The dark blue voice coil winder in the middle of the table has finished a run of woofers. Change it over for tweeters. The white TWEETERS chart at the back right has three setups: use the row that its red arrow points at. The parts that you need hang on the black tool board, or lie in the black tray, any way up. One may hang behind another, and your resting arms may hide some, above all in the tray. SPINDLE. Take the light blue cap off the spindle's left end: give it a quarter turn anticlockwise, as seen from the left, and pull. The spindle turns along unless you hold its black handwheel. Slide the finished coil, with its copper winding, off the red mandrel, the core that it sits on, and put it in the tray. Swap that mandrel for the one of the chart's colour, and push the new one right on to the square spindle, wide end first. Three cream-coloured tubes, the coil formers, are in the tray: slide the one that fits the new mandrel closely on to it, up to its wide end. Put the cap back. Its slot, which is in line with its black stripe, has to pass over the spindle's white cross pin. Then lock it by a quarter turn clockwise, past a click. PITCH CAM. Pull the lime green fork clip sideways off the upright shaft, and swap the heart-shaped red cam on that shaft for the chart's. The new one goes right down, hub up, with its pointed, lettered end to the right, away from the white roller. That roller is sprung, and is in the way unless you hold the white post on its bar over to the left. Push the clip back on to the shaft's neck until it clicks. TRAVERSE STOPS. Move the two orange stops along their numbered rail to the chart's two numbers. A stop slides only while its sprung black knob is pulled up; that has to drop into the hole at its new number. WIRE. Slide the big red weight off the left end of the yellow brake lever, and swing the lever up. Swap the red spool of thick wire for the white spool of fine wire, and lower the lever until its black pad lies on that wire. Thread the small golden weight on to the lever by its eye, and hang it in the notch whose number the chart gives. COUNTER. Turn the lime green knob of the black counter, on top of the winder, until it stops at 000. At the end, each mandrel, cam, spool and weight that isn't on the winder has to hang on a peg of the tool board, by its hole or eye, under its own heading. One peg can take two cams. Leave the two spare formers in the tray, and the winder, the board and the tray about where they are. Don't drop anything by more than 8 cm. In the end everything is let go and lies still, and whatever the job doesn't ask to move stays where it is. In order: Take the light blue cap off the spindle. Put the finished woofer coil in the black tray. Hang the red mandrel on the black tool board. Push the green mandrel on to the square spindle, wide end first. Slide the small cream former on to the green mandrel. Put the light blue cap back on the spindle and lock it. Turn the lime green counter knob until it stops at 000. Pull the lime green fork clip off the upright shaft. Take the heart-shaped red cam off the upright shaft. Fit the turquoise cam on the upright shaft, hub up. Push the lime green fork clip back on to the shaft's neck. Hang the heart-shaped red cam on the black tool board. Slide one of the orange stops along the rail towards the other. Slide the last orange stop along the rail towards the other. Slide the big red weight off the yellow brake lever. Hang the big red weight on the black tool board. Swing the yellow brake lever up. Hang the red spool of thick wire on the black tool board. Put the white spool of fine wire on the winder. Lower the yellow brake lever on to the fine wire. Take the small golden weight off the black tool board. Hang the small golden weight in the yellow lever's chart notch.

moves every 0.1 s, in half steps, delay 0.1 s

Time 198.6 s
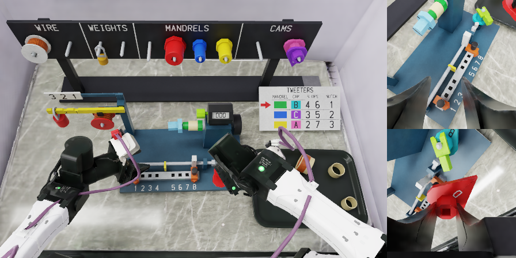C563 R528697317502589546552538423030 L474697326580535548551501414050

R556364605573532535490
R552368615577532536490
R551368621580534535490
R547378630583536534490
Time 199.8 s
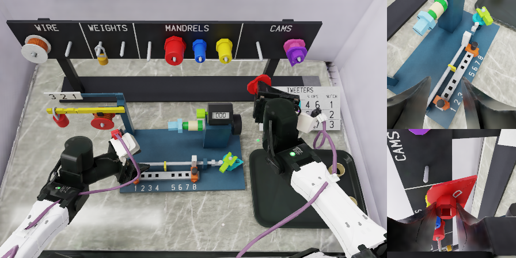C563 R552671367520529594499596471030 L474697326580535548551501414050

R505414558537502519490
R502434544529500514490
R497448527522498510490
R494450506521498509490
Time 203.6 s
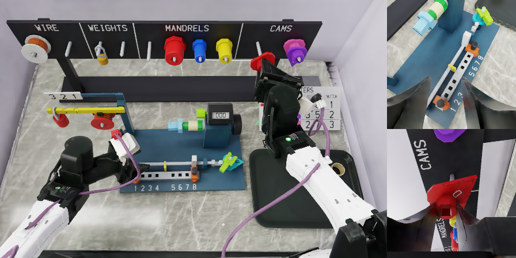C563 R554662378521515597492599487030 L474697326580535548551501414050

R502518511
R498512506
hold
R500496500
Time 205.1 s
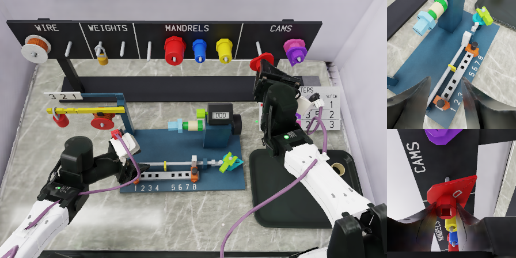C563 R554665380521516596492599485030 L474697326580535548551501414050

R500496519
R501498517
R500500519
R501498517
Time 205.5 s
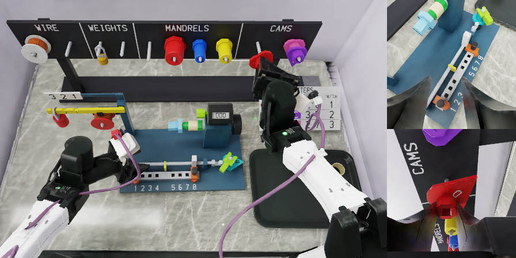C563 R554665382522516596492599485030 L474697326580535548551501414050

R500498519
R500498519
R500500519
R500500519
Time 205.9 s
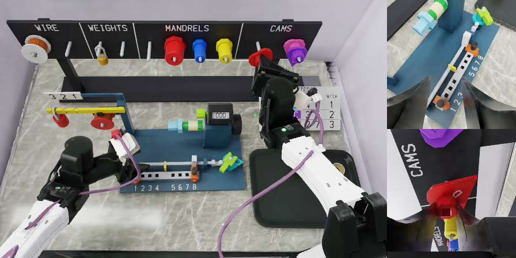C563 R554665385522516596492599485030 L474697326580535548551501414050

R500498519
R500500519
R501498517
R500498519
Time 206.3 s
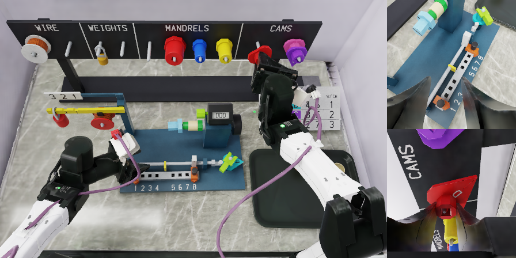C563 R554666387522516596491599485030 L474697326580535548551501414050

R501500520
R500500519
R500500519
R500500519
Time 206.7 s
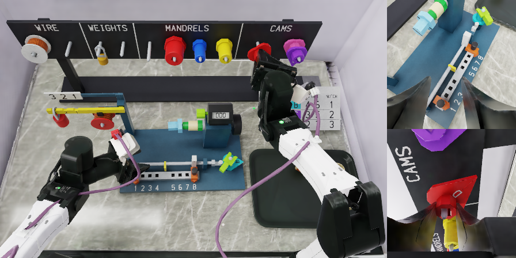C563 R554666390522516596491599485030 L474697326580535548551501414050

R500500519
R500500519
R501498520
R500500519
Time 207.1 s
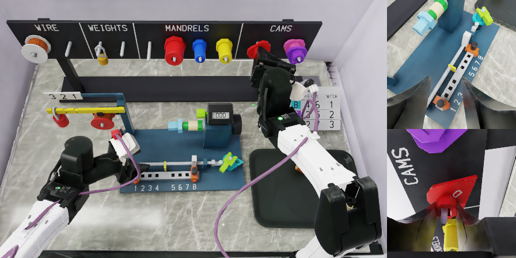C563 R554667392522516596491599485030 L474697326580535548551501414050

R500500519
R501500520
R501498517
R501498513
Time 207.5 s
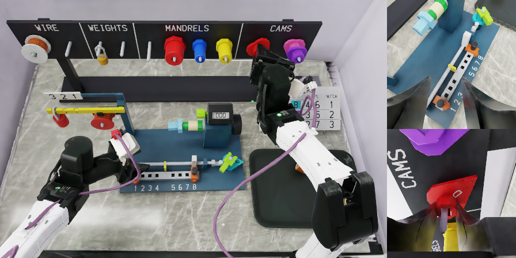C563 R554667395522516596491599486030 L474697326580535548551501414050

R501498506
hold
hold
hold
hold
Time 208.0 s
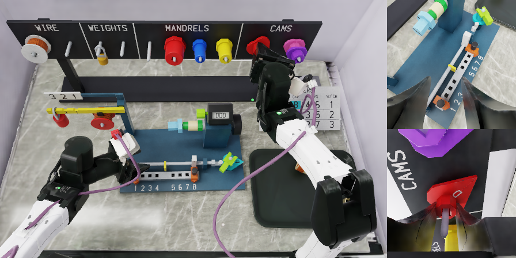C563 R554666396522516596491599486030 L474697326580535548551501414050

R501504503
R502504501
hold
hold
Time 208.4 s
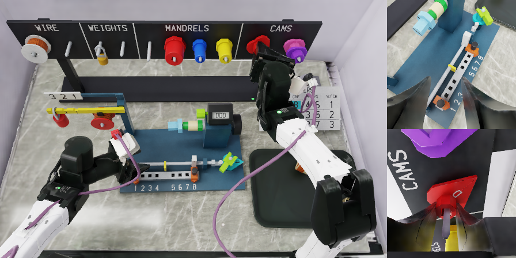C563 R554666396521516596491599486030 L474697326580535548551501414050

hold
hold
hold
hold
hold
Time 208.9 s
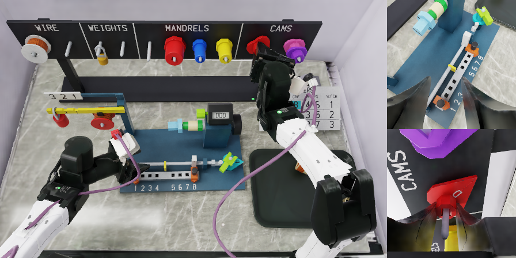C563 R554667396521516596492599485030 L474697326580535548551501414050

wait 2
R498500499502500501540
R498500499502500501540
R500500500502500501539
R500500500502500501505
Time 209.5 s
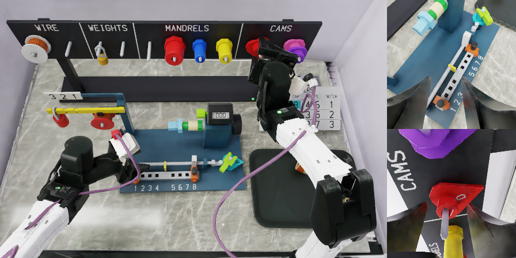C563 R554667396521516596492599485067 L474697326580535548551501414050

hold
hold
hold
hold
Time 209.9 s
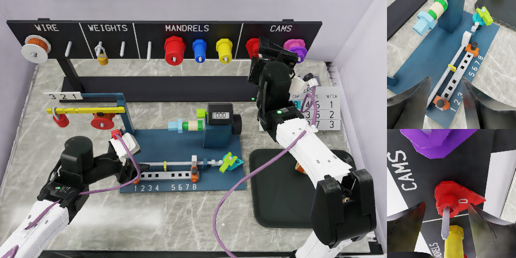C563 R554666396521516596492599486070 L474697326580535548551501414050

hold
R500504500
R499508483497502501500
R497510467
